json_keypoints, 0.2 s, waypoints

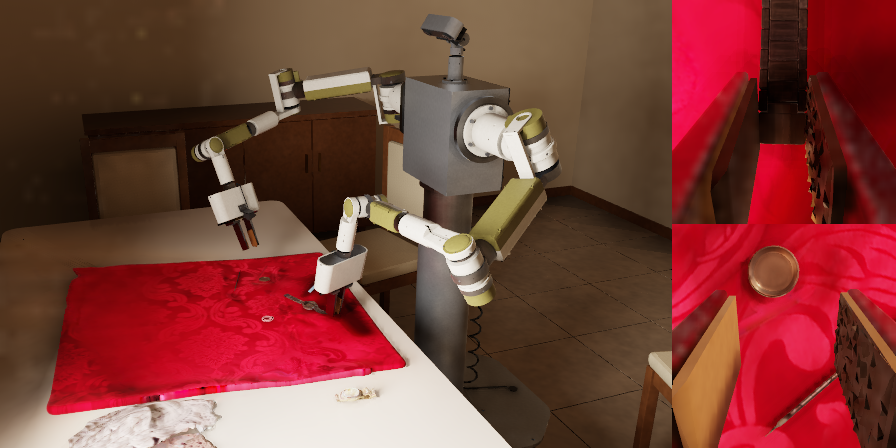R 524 -209 107, -22 36 -91, 86 50 -1, 30. L 384 118 28, 9 -19 -98, -90 -43 0, 14. Camera 943 1678 867, -32 -88 -34, -94 34 0
{"right": {"points": [550.5, -252.8, 215.9, 502.6, -221.8, 107.4, 546.0, -196.5, 107.1]}, "left": {"points": [373.0, 140.2, 145.0, 368.2, 110.5, 27.6, 398.8, 125.3, 27.6]}}

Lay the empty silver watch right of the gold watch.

{"right": {"points": [550.2, -252.6, 216.1, 502.5, -221.7, 107.5, 545.7, -196.5, 107.2]}, "left": {"points": [372.9, 140.2, 156.8, 373.4, 113.0, 39.3, 393.9, 122.8, 39.3]}}
